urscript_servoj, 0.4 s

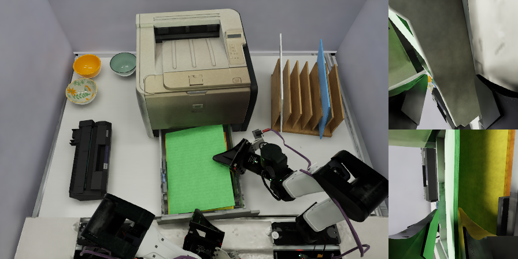R joints 35 87 11 59 -17 72, 225 -37 85, 57 78 -26, 1 -33 -94, 26. L joints -116 107 56 -50 -56 -12, 25 33 52, 79 -27 -55, -52 19 -84, 65. Camera -167 46 958, 50 0 -87, 0 -100 0
servoj([0.6178, 1.5109, 0.1965, 1.0321, -0.2889, 1.2593]) # right
rq_move(173) # right
servoj([-2.0214, 1.8695, 0.9789, -0.8677, -0.9791, -0.2028]) # left
rq_move(51) # left

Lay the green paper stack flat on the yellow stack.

servoj([0.6556, 1.3067, 0.3031, 0.4718, -0.1604, 1.0734]) # right
rq_move(170) # right
servoj([-2.0422, 1.8641, 0.9785, -0.8546, -0.9251, -0.2227]) # left
rq_move(58) # left
